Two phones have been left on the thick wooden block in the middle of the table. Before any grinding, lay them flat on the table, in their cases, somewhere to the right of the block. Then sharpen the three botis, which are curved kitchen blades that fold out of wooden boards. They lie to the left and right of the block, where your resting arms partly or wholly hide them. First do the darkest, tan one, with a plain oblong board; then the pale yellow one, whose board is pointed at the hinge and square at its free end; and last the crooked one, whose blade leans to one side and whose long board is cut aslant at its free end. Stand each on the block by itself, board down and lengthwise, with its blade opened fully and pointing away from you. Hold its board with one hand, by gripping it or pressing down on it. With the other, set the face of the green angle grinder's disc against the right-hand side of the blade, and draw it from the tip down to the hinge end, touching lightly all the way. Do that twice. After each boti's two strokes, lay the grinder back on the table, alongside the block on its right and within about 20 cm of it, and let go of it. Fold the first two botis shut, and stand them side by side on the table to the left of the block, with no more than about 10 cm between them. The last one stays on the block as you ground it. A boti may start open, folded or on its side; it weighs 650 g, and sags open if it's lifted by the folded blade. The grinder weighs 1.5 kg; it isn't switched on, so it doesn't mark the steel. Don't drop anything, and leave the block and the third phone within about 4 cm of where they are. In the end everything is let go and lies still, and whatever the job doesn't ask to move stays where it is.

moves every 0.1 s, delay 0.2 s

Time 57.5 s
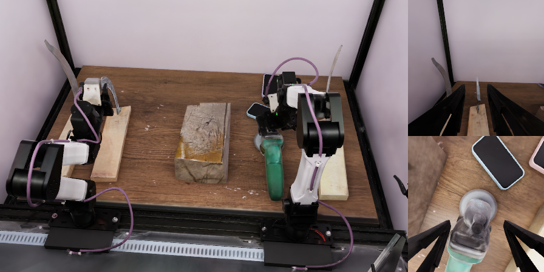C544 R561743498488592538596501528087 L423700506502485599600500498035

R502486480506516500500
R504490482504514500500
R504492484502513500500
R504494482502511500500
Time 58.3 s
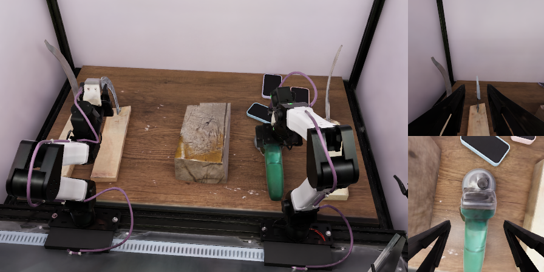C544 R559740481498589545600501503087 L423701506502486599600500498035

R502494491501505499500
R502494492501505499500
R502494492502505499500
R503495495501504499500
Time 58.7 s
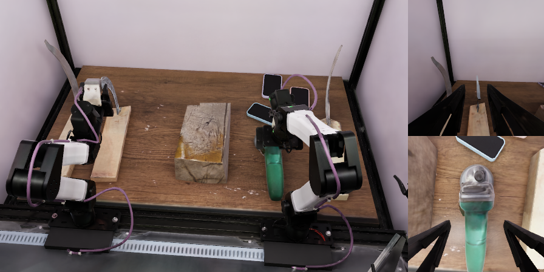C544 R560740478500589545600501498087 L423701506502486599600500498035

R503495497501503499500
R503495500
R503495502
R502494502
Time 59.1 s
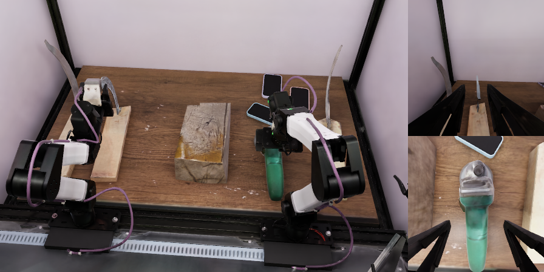C544 R560740476501589545600501495087 L423701506502486599600500498035

R502494502
R502494502
R501494503
R500494503
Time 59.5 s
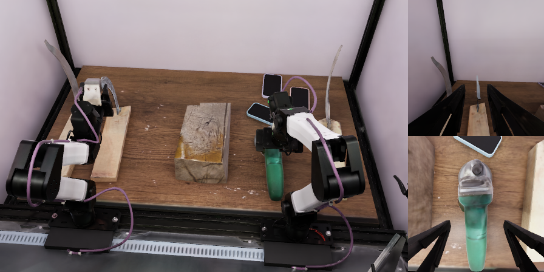C544 R560740475502589545600500494087 L423701506502486599600500498035

R500495503
R499495504
R499495504
R499495504
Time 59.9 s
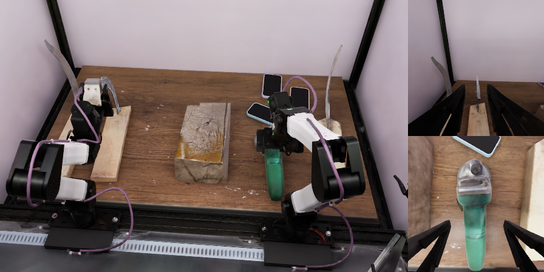C544 R560739475503589545600499494087 L423701506502486599600500498035

R499496503
R499498502
hold
hold
L500498505499500500500
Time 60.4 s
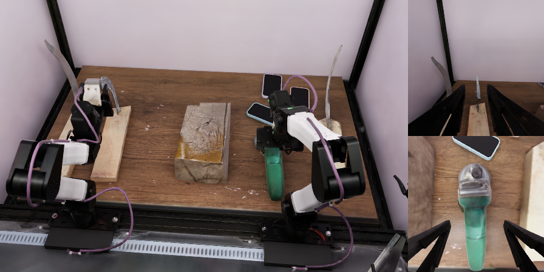C544 R560738476503589546600500494087 L423701506502486599600500498035

L499497510497500500500
L500496515
L500498517
L499502514
L499502510
L499499505
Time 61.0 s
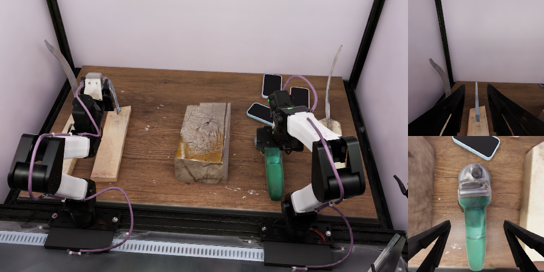C544 R560738476503589546600500494087 L423700510501489599600500499035

L500493501
L500493500502501499495
L500494500502502499495
L500494500502502499490
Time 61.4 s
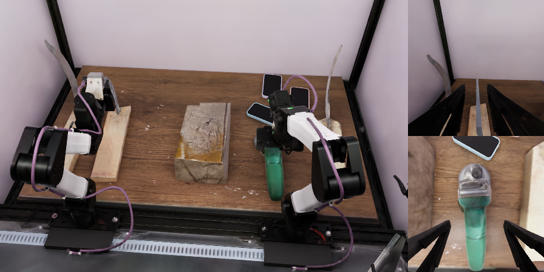C544 R560738476503589546600500494087 L423702512501492600600500499035

L500495500502501499490
L501496500502501499490
L502496499502501499490
L501497499501501499490
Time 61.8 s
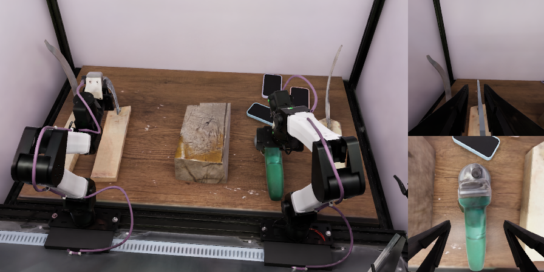C544 R560738476503589546600500494087 L422701512501491600600500499023

L501498500501500500491
L500499500500500500493
L500499500500500500494
L500500500500500500495
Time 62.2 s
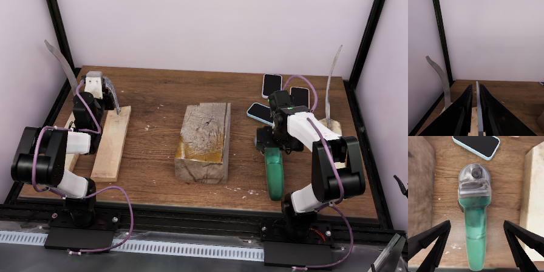C544 R560738476503589546600500494087 L423701512502490599600500498010

hold
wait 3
L499498507496499500505
L499496514492499501500
L500494526485499501500
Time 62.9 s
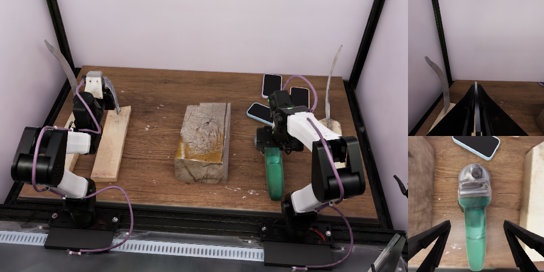C544 R560738476503589546600500494087 L423700512503490599600499497003

L500494535479500501500
L499497541475500501500
L500502543472500501500
L500507542471501501500
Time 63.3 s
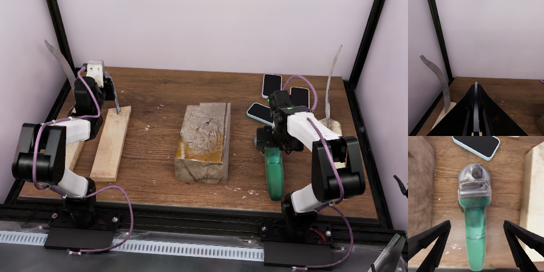C544 R560738476503589546600500494087 L423697520501503600600499499003

L500512542470501501500
L500516541470501501500
L500520541469501501500
L499524540469501501500
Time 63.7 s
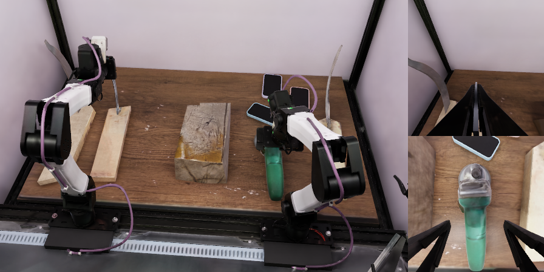C544 R560738476503589546600500494087 L423695535501529596600499499003

L499526539469501500500
L499525523476501500500
L499528522476501500500
L499530523475501500500
